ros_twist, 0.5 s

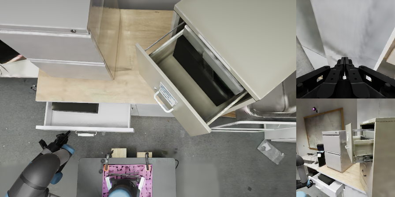R 338 368 -80, 73 -52 -44, 51 -1 86, 1. Camera 266 -135 1414, 20 0 -98, 1 -100 0

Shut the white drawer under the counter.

twist: {linear: {x: 0.056, y: -0.001, z: 0.000}, angular: {x: 0.00, y: 0.00, z: 0.00}}
gripper: {position: 0.000}
